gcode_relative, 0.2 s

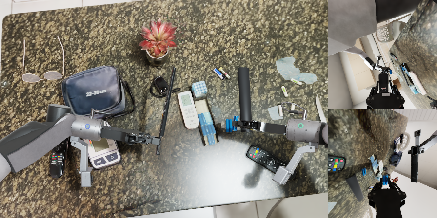R 364 -222 130, 29 79 -54, 0 56 83, 19. L 321 22 188, -20 -97 -10, 36 2 -93, 38. Camera 182 3 986, 27 -1 -96, -5 -100 0

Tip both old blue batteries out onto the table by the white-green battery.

T1 G91 G1 X22.4 Y-52.4 Z-13.1 A-10.6 B5.8 C-3.4 S0.0
T2 G91 G1 X0.0 Y0.0 Z0.0 A0.0 B0.0 C0.0 S0.0
